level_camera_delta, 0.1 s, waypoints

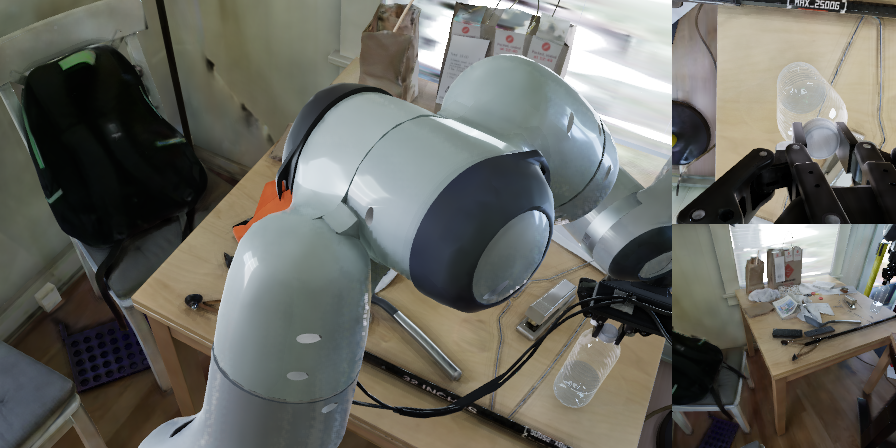R 415 838 535, -1 100 0, -92 -1 38, 28. Camera 1036, 1 75 66, 100 -1 0

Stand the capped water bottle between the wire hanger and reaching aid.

R509507506501498499472
